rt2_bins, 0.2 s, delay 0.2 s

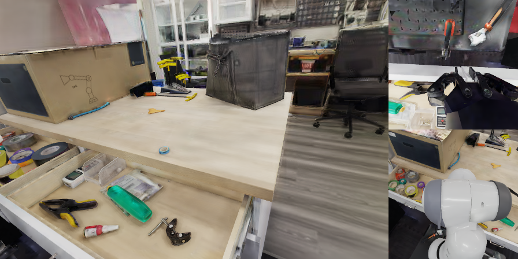R 259 147 -63, -14 -2 -99, -1 100 -1, 40. Camera 176 -650 333, 79 42 -45, 43 -90 -9

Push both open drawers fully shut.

0 161 127 126 130 117 129 141
